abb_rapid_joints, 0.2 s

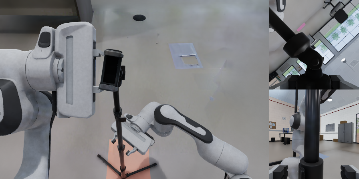R joints 132 -61 -84 -106 31 97 -49, 400 89 541, -78 63 2, 63 78 3, 72. L joints -22 -5 26 -58 -91 85 -39, 381 85 1025, -1 -100 -1, 73 -1 68, 42. Camera 115 35 1288, 63 -1 -77, 0 -100 1
T_ROB_R: MoveAbsJ [131.9,-61.3,-83.9,-105.6,30.6,96.9,-48.9], vmax, fine, tool0;
T_ROB_R: g_MoveTo 72.5;
T_ROB_L: MoveAbsJ [-21.6,-5.1,25.7,-58.0,-90.5,84.9,-39.1], vmax, fine, tool0;
T_ROB_L: g_MoveTo 41.8;

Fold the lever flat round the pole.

T_ROB_R: MoveAbsJ [126.6,-58.7,-78.2,-108.0,34.2,102.6,-44.6], vmax, fine, tool0;
T_ROB_R: g_MoveTo 74.5;
T_ROB_L: MoveAbsJ [-21.5,-5.1,25.6,-57.9,-90.1,84.9,-38.6], vmax, fine, tool0;
T_ROB_L: g_MoveTo 0.0;
